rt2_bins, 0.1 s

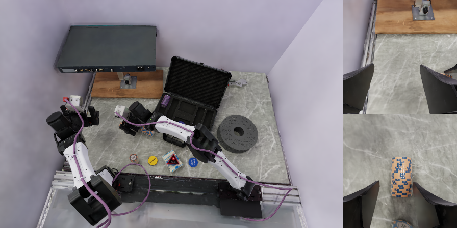R 284 274 48, 8 80 -60, 99 -12 -3, 59. L 287 434 189, 93 2 -36, 3 -100 0, 83. Camera -86 30 956, 46 1 -89, 6 -100 2

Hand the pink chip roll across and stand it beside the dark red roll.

0 128 128 128 128 128 129 82 128 128 128 128 128 128 11
